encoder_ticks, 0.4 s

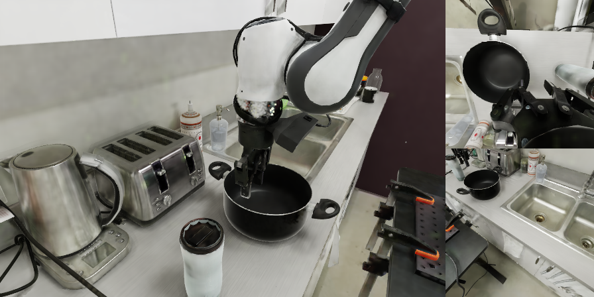R joints 5 19 13 -134 -9 152 26, 485 173 175, -2 1 -100, 0 100 1, 57. Camera 284 617 526, 48 -75 -46, -84 -54 2
2105,2261,2200,526,1941,3779,2344,57

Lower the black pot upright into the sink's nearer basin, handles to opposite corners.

2117,2300,2181,543,1913,3808,2370,57
